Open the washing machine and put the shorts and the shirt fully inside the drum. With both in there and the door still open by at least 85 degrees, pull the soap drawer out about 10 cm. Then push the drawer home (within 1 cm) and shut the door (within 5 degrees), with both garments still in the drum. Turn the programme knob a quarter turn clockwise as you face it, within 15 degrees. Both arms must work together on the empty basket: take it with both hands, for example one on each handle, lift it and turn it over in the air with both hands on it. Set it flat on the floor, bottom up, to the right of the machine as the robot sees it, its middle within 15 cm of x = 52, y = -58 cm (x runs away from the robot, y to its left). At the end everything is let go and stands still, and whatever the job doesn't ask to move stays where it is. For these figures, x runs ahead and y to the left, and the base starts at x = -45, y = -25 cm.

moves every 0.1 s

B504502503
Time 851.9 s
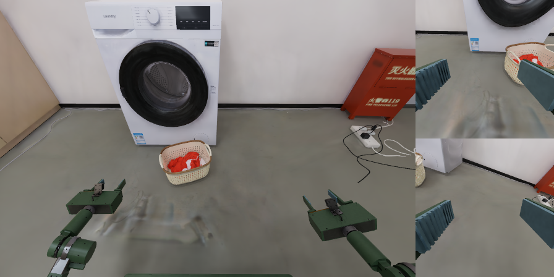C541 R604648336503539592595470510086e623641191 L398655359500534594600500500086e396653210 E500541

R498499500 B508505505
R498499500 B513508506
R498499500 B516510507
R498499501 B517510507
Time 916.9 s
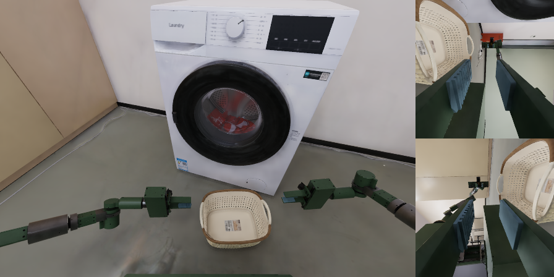C541 R572654343400508495508600501033e664613274 L479654338599509506509400500031e345623283 E500541

R499512501 L500513501
R498524501 L500523501
R497534502500499499500 L501533500e520524485
R496537501 L501537500e524528482
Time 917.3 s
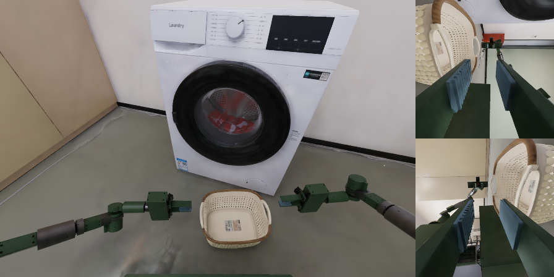C541 R571665344401509495509600501033e659618277 L479666338599509506509400500031e350629280 E500541

R496538502e472525507 L502540499
R492533501e471525504 L507532500
R487528500 L511525501
R482517500 L517515501e526517494
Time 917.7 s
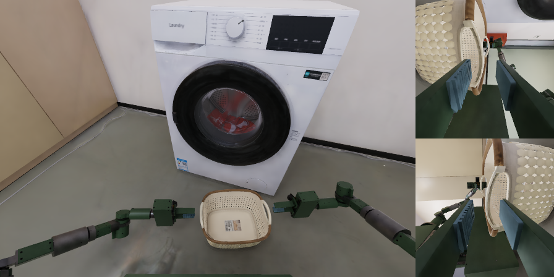C541 R569677344401509495509600501033e649626279 L481678339599509506509400501031e358635277 E500541

R477507499 L523506501e526516494
R478503499 L523503500
R480503499e490509497 L520501501
R487502499501500500467e492508497 L513500501501501500469
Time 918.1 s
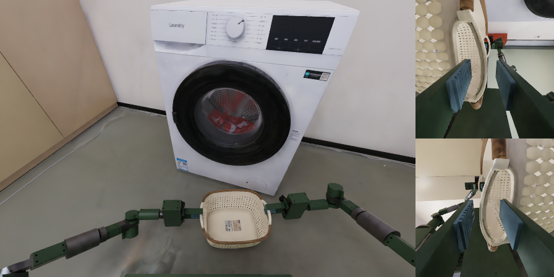C541 R559680344401509494509600501024e645629279 L490680339599509506509400500023e367640276 E500541

R492500499501500500467 L507500501501500500469e510506496
R497500499500500500484 L503500500500500500486e507506494
R500501500501500500491 L501500499500500500492
R500501500501500500491 L500500500500500500492
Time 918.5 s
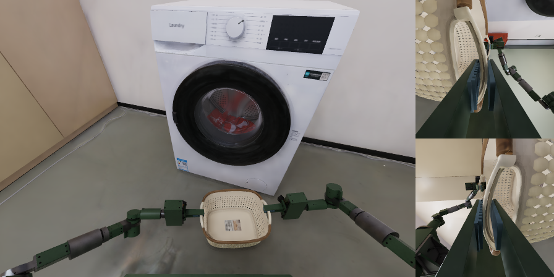C541 R558680344401509495509600500010e645630278 L491680340599509506509400499009e369641275 E500541

R500500500501500500491 L500500500500500500492
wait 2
R499498500 L500497500
R499495500 L501493500499500499492
R500488500502499500491 L500487500
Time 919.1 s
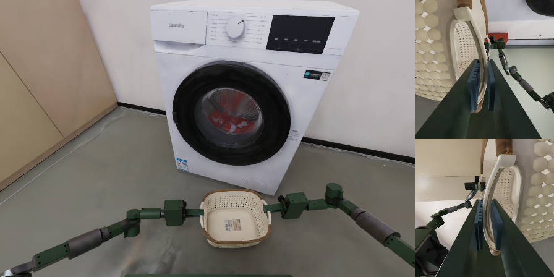C541 R558679344401510495509600500010e646629278 L491679339599510506510400499009e368641275 E500541

R501482500 L500482499
R502480498506500500491 L501480498505500500492
R503479496511500501491 L503479497510500501492
R505483494518500502491 L505484494517500501492
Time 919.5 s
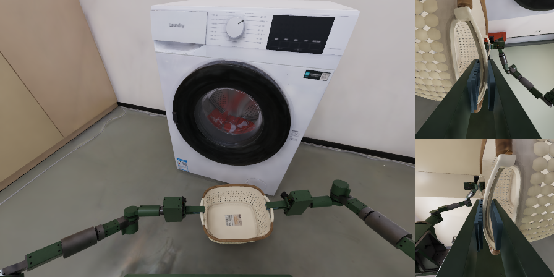C541 R559671343401510496509599513010e651627274 L492670339599510507511402486009e365640274 E500541

R506488491524500502491 L505488492523500501492e503508483
R508492489528500501491 L507492490526500501492
R509494489531500502491 L508495489529500501492
R508496487532500502491 L508496487530500501492
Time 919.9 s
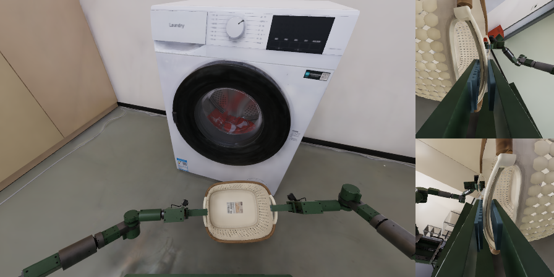C541 R562667338400508499507584554010e655627266 L495667334599508510513417445009e368644266 E500541

R506497485532500502491 L507496485530500501492
R505499480531500502491 L505498481529500501492
R503499476531500502491 L503498478530500501492
R503500477531500502491 L503499479530500501492
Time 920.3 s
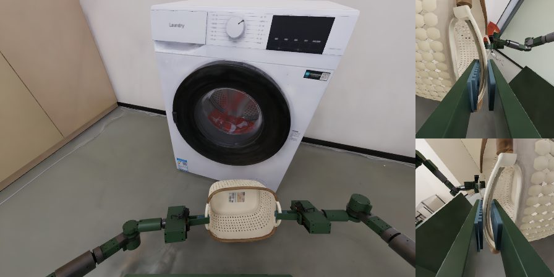C541 R564666330400505503505549587010e657628256 L497666326599505513514453413009e372649254 E500541

R504500480531500502491 L504501480529500501492
R506502488532499502491 L506502488530501501492
R508503495531497502491 L508502495530503501492
R510504503531494502491e492504516 L511503503530506501492e517503514
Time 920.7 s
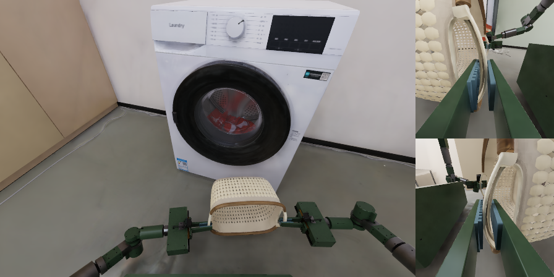C541 R566667325400501502502509600010e655630251 L500667321599502512512493401009e378651247 E500541

R512505509532491501491 L513504509530509501492
R511505509532489499491 L512505510530511503492
R509507507532487498491 L511506508530513505492
R507509503532487496491 L508507503531514507492
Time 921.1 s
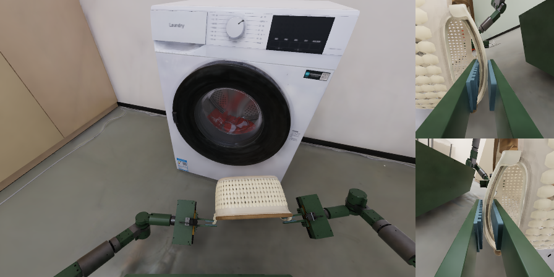C541 R572671328402507484483456588011e651630264 L505671325600508494491545411010e384650262 E500541

R506509499533487494490 L506509498531513509491
R506511497533488492490 L505511497530512511491
R505512497532489491490 L505512497530511512491
R508514503532491490490 L507512505531509513490
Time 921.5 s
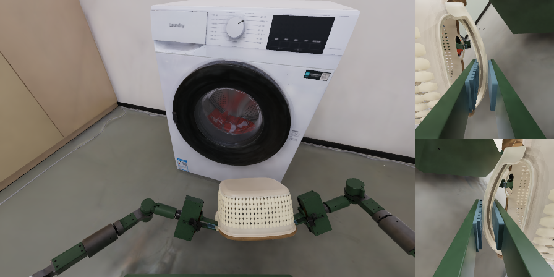C541 R574677327408530475461424553011e653628267 L507676323594531485466576445011e383646275 E500541

R510515510533492489490 L508514511531508514490
R511513514530494489490 L509513515528506513490e498485530
R511511516527496490490 L509511517525504512490e502488525
R509509513520498492490 L507508514519502510490
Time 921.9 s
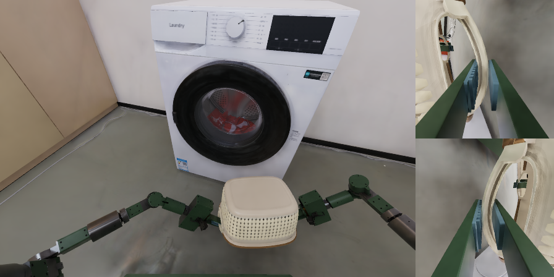C541 R579682333416553486446417514012e658624264 L511682329584553494447583482012e382641285 E500541

R506507509514499494490 L506505510514501507490
R503503504508499497490 L503502505506500503490
Le504503496
Le504504495
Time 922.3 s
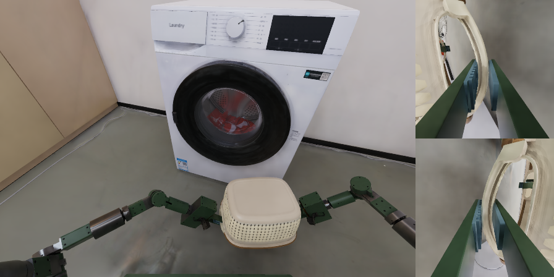C541 R580683335419557491442419506012e659624263 L512683331582558498442581490012e384640287 E500541

hold
hold
B502494497
B503490493
B504485491
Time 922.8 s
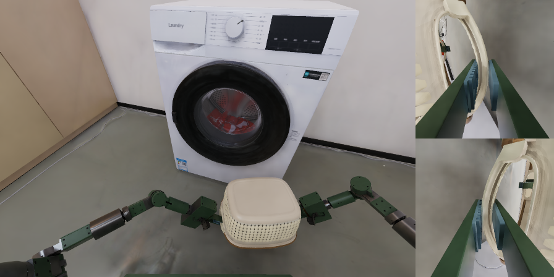C541 R581683335419557491442419506012e660624262 L513683331582558498443581490012e385641287 E500541

B505482491
B505481489
B506481489
B506481489
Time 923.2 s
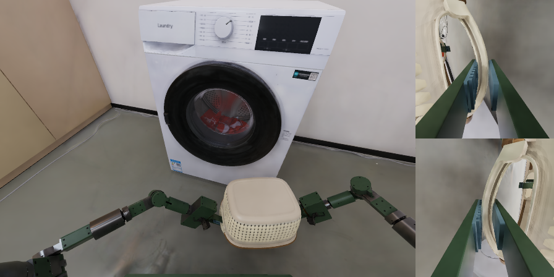C541 R584684330418557493442419507012e661624256 L516684328582558496442581491012e387641287 E500541

B506482489
B505482489
B505482488
B505481488
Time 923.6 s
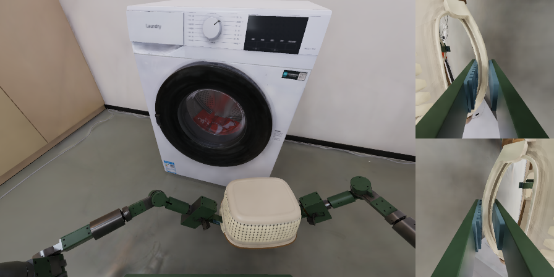C541 R585687331419557491442419506012e663627259 L517687328582558497443581490012e388644284 E500541

B506481488
B506481488
B506481489
B506482489
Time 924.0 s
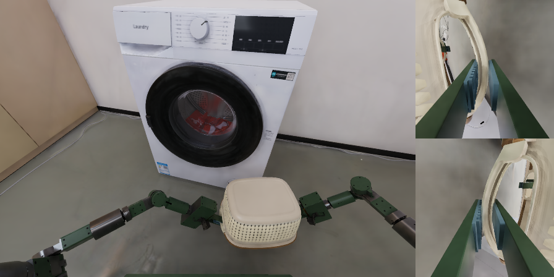C542 R586687331419557490442419505012e666627260 L518686327582558499443581489012e390644281 E500541

B505482489
B505482489
B505481488
B506481488
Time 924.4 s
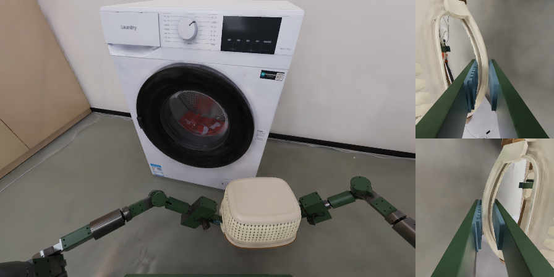C541 R580685330419557492442419506012e658625257 L512684327582558497442581490012e383642284 E500541

B506481488
B506481489
B506482489
B505482489
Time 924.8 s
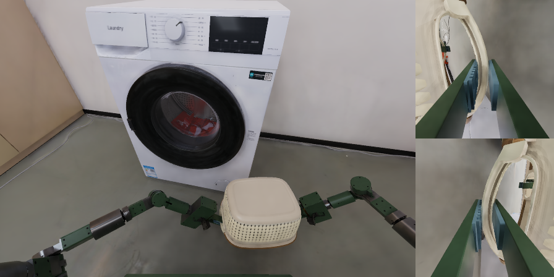C541 R585687331419557492442419506012e664627257 L518687327582558497442581490012e389644285 E500541

B505482488
B505482488
B506481488
B506481488
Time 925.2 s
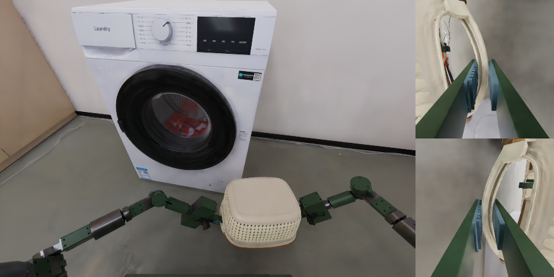C540 R583683330419557492442419506012e660623257 L515682328582558496442581490012e386640285 E500541

B506481489
B506481489
B506482489
B506482488
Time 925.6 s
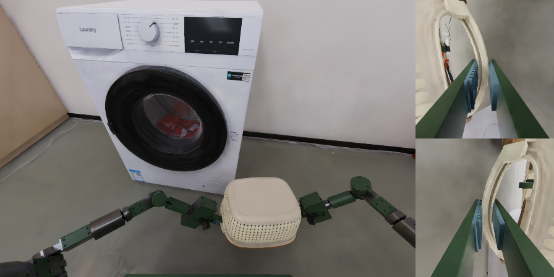C541 R582682334419557491442419505012e661622262 L515681330582558498443581489012e386639285 E500541

B505482488
B505482488
B505481488
B506481489
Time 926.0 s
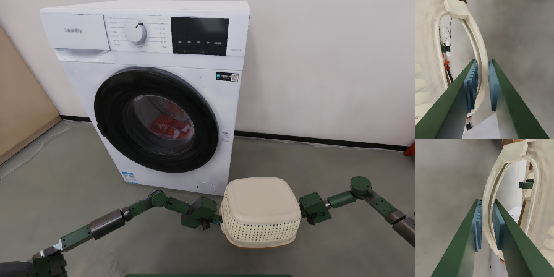C542 R580687328419557492442419506012e658627255 L512686326582558496442581490012e383644283 E500541

B506481489
B506481489
B506482489
B506482488
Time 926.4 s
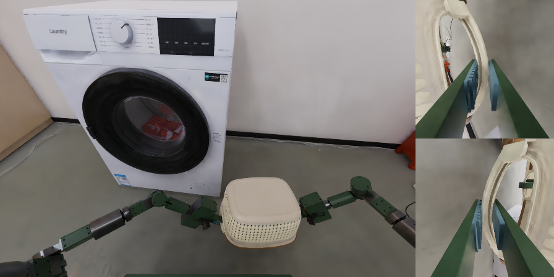C541 R583685330418558493442419507012e660625256 L515684328582558496442581491012e386642287 E500541

B506482488
B506482488
B505482489
B505481489
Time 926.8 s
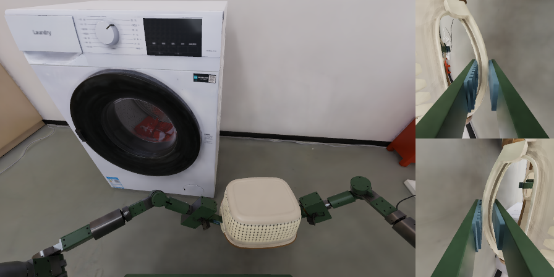C542 R583689331419558491442419505012e662629259 L516688327582558498443581489012e387646283 E500541

B505481489
B504486492
B503491495
hold
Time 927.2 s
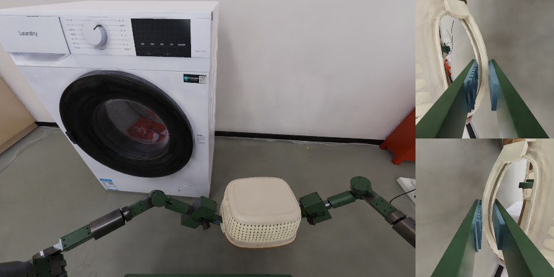C541 R583682330419558492442419506012e660622256 L515681327582558496442581490012e386639285 E500541

hold
hold
hold
R502506501499501500490 L501507501501500501490
R504512502 L503514502
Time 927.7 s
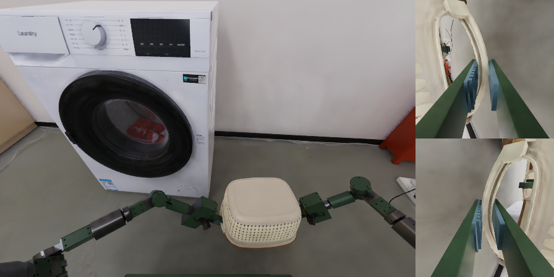C541 R583683330418557493442419506012e660623257 L516683327582558497442581491012e387640284 E500541

R507525505 L508526504
R510536506 L510536507e527510490
R512541507 L512542507e532510490
R512544507 L514544507
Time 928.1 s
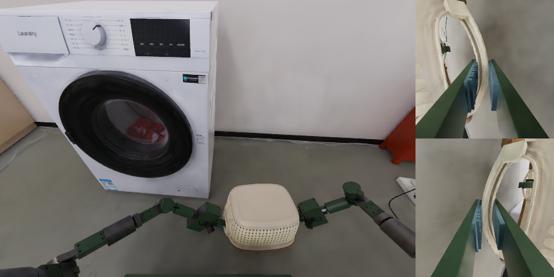C541 R588699332418557493443418507012e654626260 L520699330582558496442581491012e397643281 E500541

R509539506 L511538507500501500490
R507532505 L509531505
R503523504 L505523503
R500517501 L504516500
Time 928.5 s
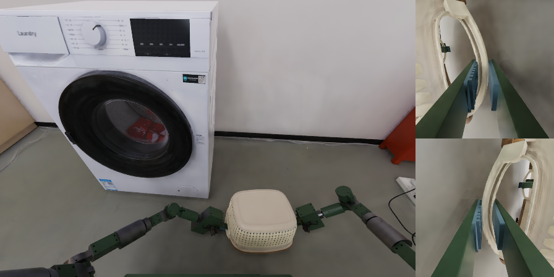C541 R591711334418557493443418507012e648630266 L523711331581558496442581491012e406643281 E500541

R500511500 L501511500
R500508500 L500507500
R500504500 L500504500
hold
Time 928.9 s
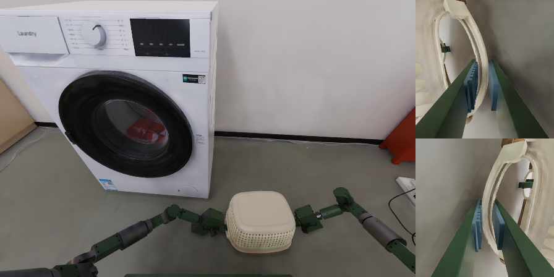C541 R591715334418557493443418507012e645631268 L523714332581558496442581491012e408643280 E500541

hold
hold
R500500500499501500514 L499501500500500500515
R501500500499501500514 L499501500500500500515
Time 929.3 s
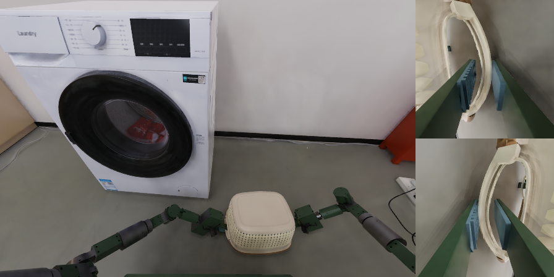C541 R591715334418557493443418507022e645630268 L523714332582558496442581490023e408643280 E500541

R504500500499501499507 L496500500501501500506
R507500500 L493500500
R510500500 L489501499
R513500500 L487500499
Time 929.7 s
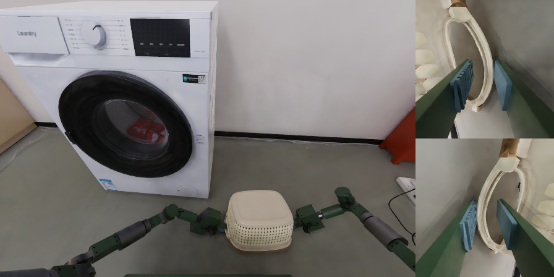C541 R593715334418557493443418507026e646630268 L521714332582557496442581491026e406644280 E500541

R514500501 L486500499
R514499501 L486500500
R515492501 L484493500
R516486501 L483487500
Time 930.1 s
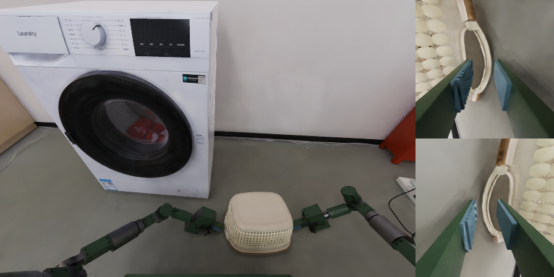C541 R600713334419558492442419507026e648628269 L515711332582557496443582491026e400644279 E500541

R518480501 L482482499
R519476501 L481477499
R517479501 L483480500
R513484500 L487485500
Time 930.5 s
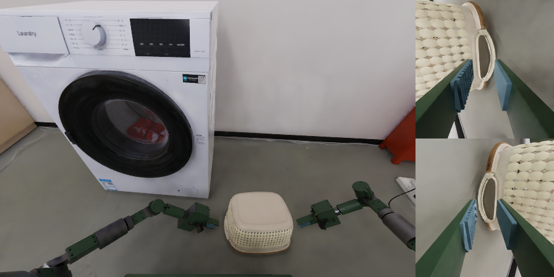C541 R607704334419558492442419507026e654624267 L508702332582557496443582491026e391643278 E500541

R506492500 L493493500
R502498501 L498500500
hold
hold
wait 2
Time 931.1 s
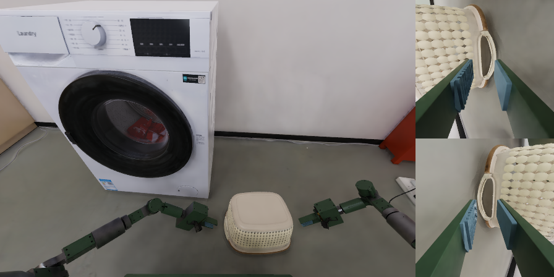C541 R608703334419558493442419507026e655623266 L507700332582557496443582491026e389643278 E500541

hold
hold
hold
hold
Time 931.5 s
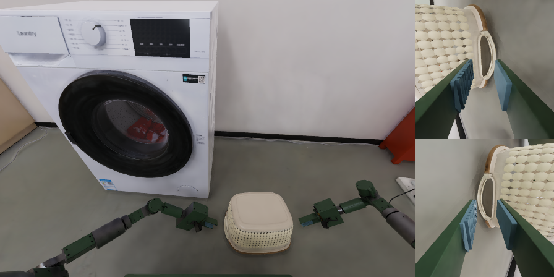C541 R608703334419558493442419508026e655623266 L507700332582557496443582491026e389643278 E500541

hold
hold
hold
hold
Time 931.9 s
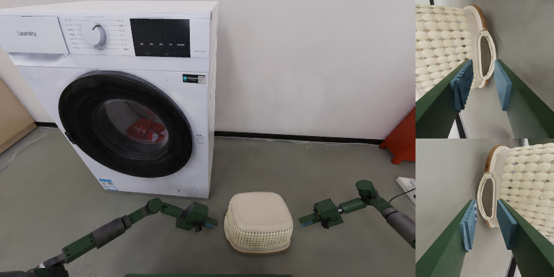C541 R608703334419558493442419508026e655623266 L507700332582557496443582491026e389643278 E500541

hold
hold
hold
hold
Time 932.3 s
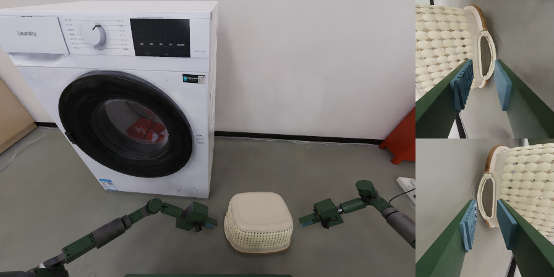C541 R608703334419558493442419508026e655623266 L507700332582557496443582491026e389643278 E500541

done
